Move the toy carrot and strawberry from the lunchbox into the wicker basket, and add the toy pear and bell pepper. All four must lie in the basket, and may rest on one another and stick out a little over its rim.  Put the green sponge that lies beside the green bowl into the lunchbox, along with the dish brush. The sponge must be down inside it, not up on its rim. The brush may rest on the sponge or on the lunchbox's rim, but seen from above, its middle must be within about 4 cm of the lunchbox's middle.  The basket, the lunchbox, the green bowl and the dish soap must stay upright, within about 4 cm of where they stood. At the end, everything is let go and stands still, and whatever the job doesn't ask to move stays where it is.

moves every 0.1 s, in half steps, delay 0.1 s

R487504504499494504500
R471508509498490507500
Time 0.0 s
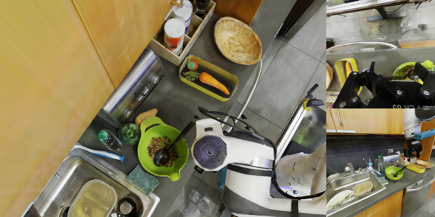C576 R544745271519598511438520424087e643640243

R443516519498480513500
R421524528495472518500
R391534541494464523500
R369540552495458525500
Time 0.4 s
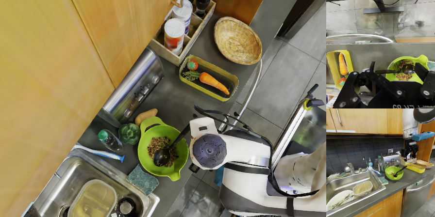C576 R535746273510599511444514419087e640640245

R352546557495458525500
R341552560494458523500
R334556560494460521500
R328558562493464519500
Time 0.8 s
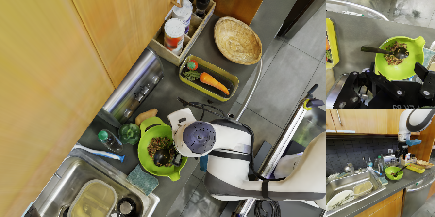C576 R513753281491599508462504407087e624639254

R332562560494466516500
R336564559494468516500
R355562552496472514500
R373558544498474513500
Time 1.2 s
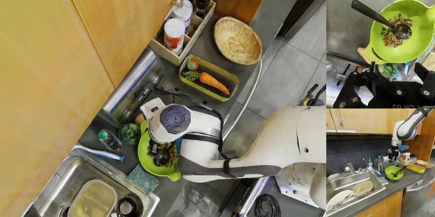C576 R493760287482598504475499403087e608641264

R404548535499480511500
R426536526500486508500
R456522519501490504500
R475510514502494501500
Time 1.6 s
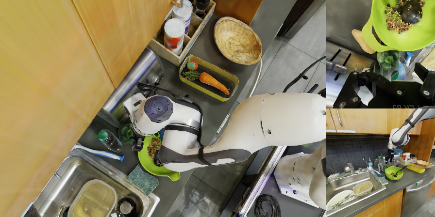C576 R480767291477597500484496401087e596647272

R487502512
R493500511
R497500509
R498502509
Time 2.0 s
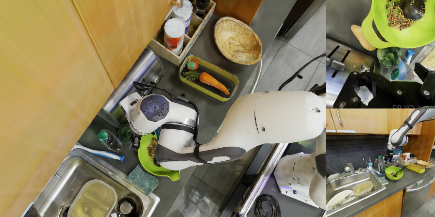C576 R477767292476597500485496401087e594648273

R498504509
R500504506
R499502504
hold
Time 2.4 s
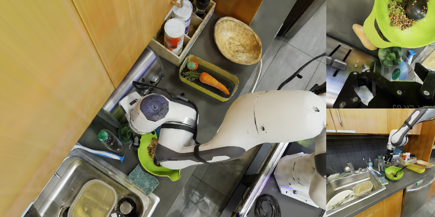C576 R477768293477597501486497401087e593648273

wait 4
R498514499498500501500
R493526498497498503500
R485548500
R479564500495498506500
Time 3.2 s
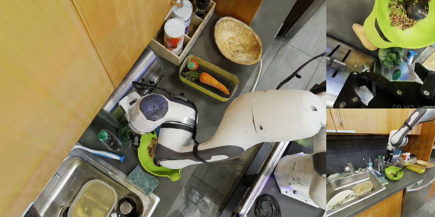C576 R477769293476597500487497401087e592649274

R477572499
R475574499
R477562501
R477550501
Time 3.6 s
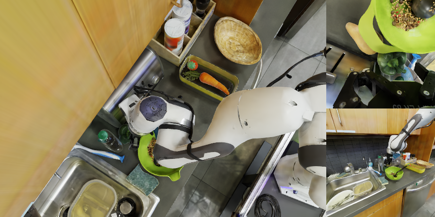C576 R475781293475597498488495401087e586653278

R481540499
R480534497
R482530497
R484528496
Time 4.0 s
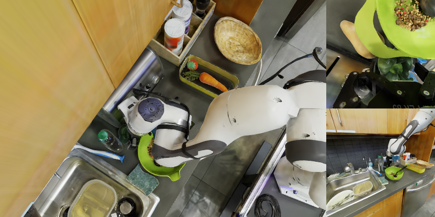C576 R473786293475597498489495401087e582656280

R488520495
R491512497
R493504496
R493500496
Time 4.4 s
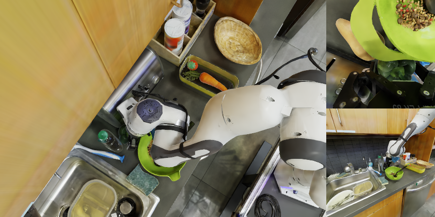C576 R472789293475597497489495401087e580658280

R495498497
R495498497
R497500497
hold
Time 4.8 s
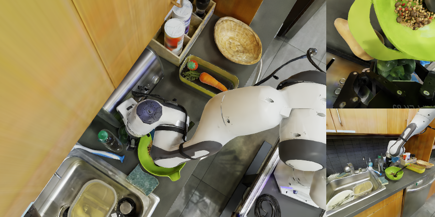C576 R472789293475597498488495401087e580659280

hold
hold
hold
hold
R500500500500500500460
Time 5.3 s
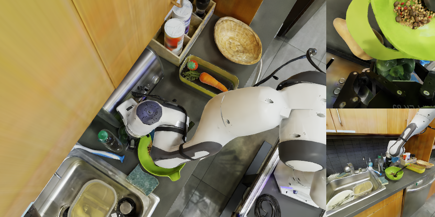C576 R471789292474597498487495401087e580659280

R500500500500500500460
R500498500500500500460
R502500499500500500460
R502502499499500498460
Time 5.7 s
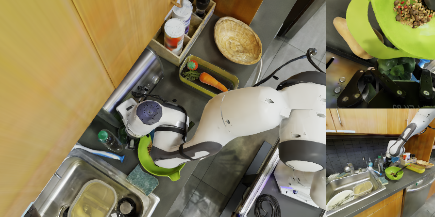C576 R471789292474597498487495401072e580658280

R502500499499500498460
R501484502499500498460
R499468502
R497442505
R495416506
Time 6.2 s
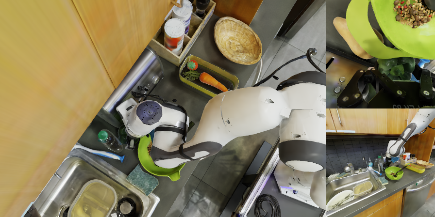C576 R471788292474597499487495401071e581658279

R496390507499500504490
R500374508500502508490
R519362513500502513490
R538356522501504516490
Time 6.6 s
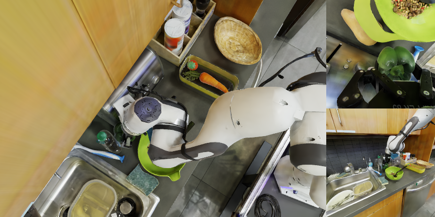C576 R468773293470595500486495401071e587653277

R584376550501508510490
R622398574501510504490
R659428599501514498490
R679450611502516491490
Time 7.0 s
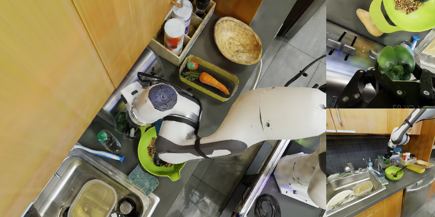C576 R476757303464593502481495402071e599646272

R685466608500516487490
R681472603498514488490
R675476602497514490490
R668478602497512490490
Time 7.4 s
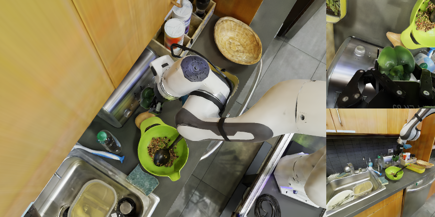C576 R500754323469595507472497404071e611641268

R663480606498512492490
R657484606496510493490
R651486607496510495490
R645488609494510495490
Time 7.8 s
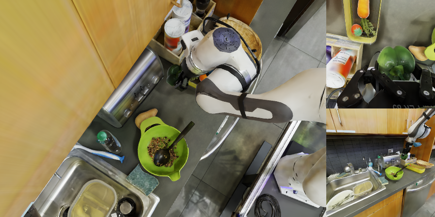C576 R520752341473596509465499406071e618639267

R641490610494510495490
R637490609495508497490
R632492613495508497490
R625494617495508497490
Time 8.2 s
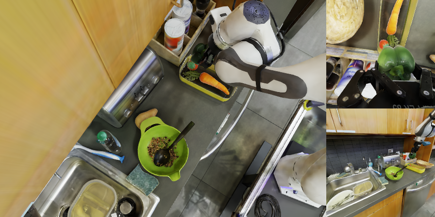C576 R542752361477597511459501409071e621639269

R617516620495508497490
R611540621494508495490
R598576611493506496490
R583604603493506498490
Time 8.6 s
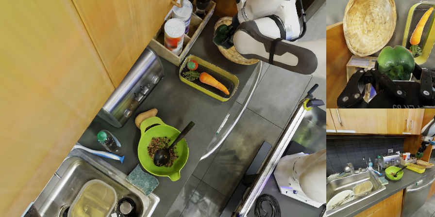C576 R562754379480597513453502412071e621640275

R556614581494504500490
R535614567496504501490
R516588545
R503564530
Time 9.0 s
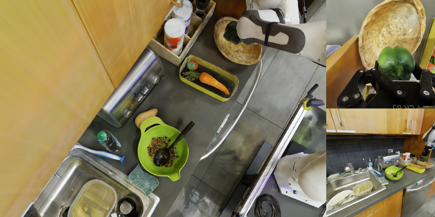C576 R574770390483598511449501414071e616645288

R496530520
R491508513
R492496509500498506490
R491492505500498506490
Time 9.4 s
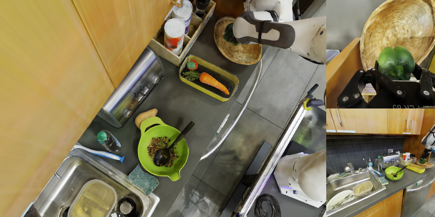C576 R574777393484598510449501414071e613648293

R492494502500498506490
R494496500
R498498499
hold
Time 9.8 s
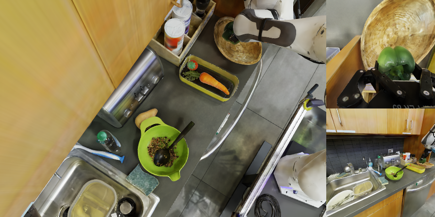C576 R574776394482598511450500414071e614648294

hold
hold
hold
hold
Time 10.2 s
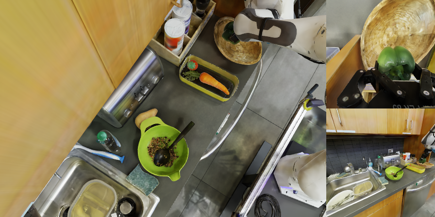C576 R574776394481598511450500413071e614648294

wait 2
R497512497
R494526495497500503490
R494542495
R499554496
R501556502
R502552506
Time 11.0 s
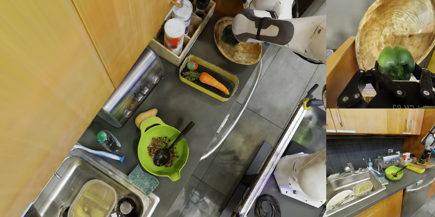C576 R573781392479597508450497413071e613649296

R500536508
R501522510
R499510511
R499504511
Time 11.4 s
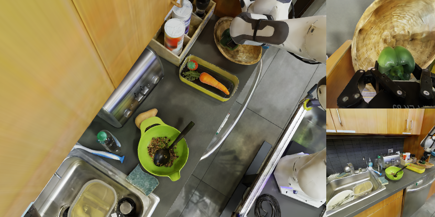C576 R573786392480598507450496413071e612651298

R499502511
R499504511
R500504508
R499504504
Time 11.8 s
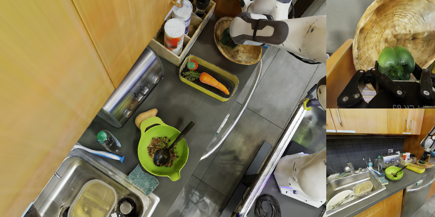C576 R573786392479597509450497413071e611651299

R501504502
hold
hold
hold
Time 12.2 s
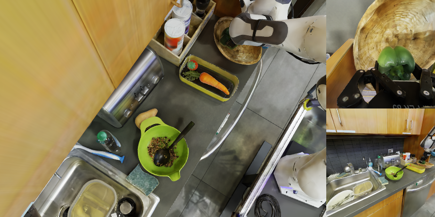C576 R573786393480597509450498413071e611651299

R500500500500500500516
R500500500500500500516
R500500500500500500516
R500500500500500500510
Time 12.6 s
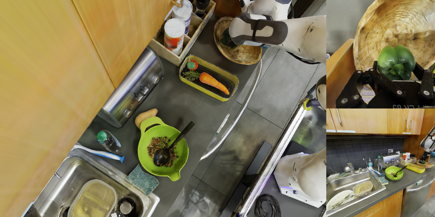C576 R573786393480597509450498413081e611651299

hold
hold
R500496500
hold
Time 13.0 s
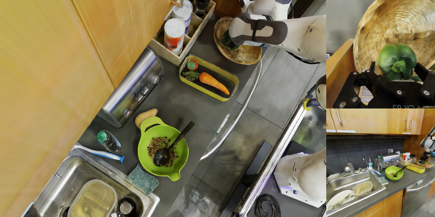C576 R573786393480597509450498413087e611651299

R500482500
R500466500
R501434498
R503406495
R501388483496512499500
R499380475492526500500
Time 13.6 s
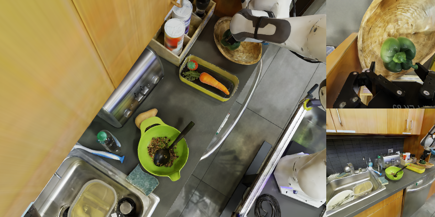C576 R571779395478597511450499413087e613649296

R490402459488548502500
R483426449486564502500
R467458431482576503500
R456482417482582503500
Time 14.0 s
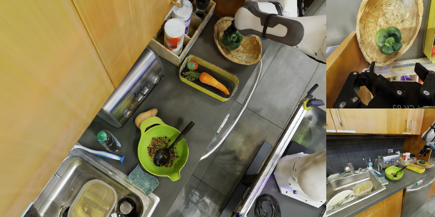C576 R568765394477597513432494427087e616645289

R439498399482584503500
R426506391484586503500
R416516385485586505500
R413522384487588506500
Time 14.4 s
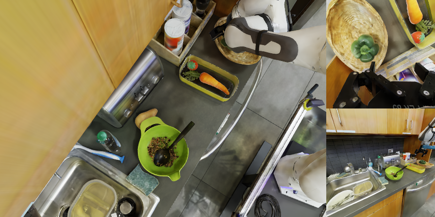C576 R556764382480597512409486462087e615643283

R425528395487586506500
R437532408489584505500
R456530430489574503500
R469530447490566503500
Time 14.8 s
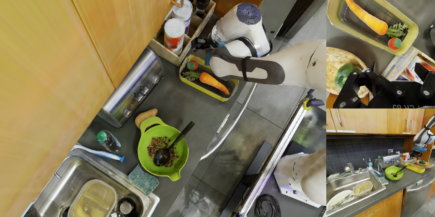C576 R542769368481597513402480504087e612643281

R485524465494550502500
R493522477496538499500
R502516485498524499500
R505510490499514498500
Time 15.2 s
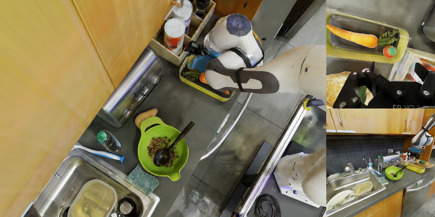C576 R537772363482597514406479528087e610643280

R508506491501508498500
R508504491501506498500
R510504491
R510504491
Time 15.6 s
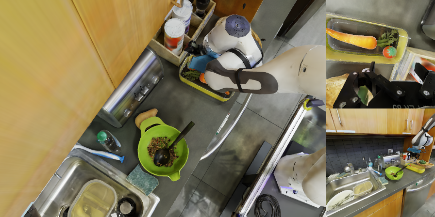C576 R537772363483597514408479532087e610644281

R508504491
R507500494
R505498496
R504496499
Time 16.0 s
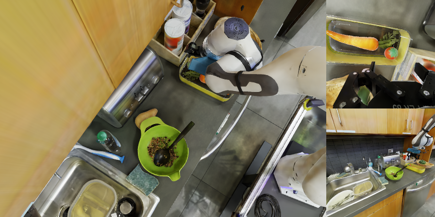C576 R538774362484598515408480533087e610644281

R504494499
R504494499
R501496498
R501496498
